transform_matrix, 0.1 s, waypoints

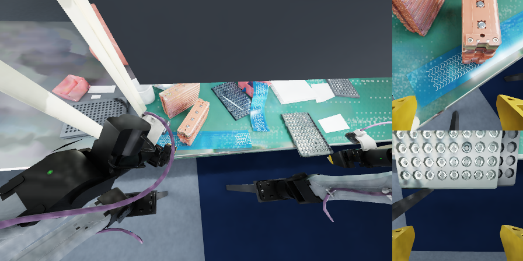R 97 -564 94, 20 1 -98, 2 -100 0, 81. L 190 161 169, 53 -33 -78, -53 -85 0, 76. Camera 44 71 557, 42 -8 -90, -8 -100 5
right matrix: 0.979 0.022 0.201 0.097 0.021 -1.000 0.006 -0.564 0.201 -0.002 -0.980 0.094; gripper: 0.081
left matrix: 0.661 -0.532 0.529 0.190 -0.416 -0.847 -0.332 0.161 0.624 -0.001 -0.781 0.169; gripper: 0.076

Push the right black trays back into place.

right matrix: 0.980 0.002 0.201 0.096 0.001 -1.000 0.004 -0.563 0.201 -0.004 -0.980 0.095; gripper: 0.082
left matrix: 0.662 -0.530 0.530 0.190 -0.412 -0.848 -0.334 0.161 0.627 0.003 -0.779 0.169; gripper: 0.077
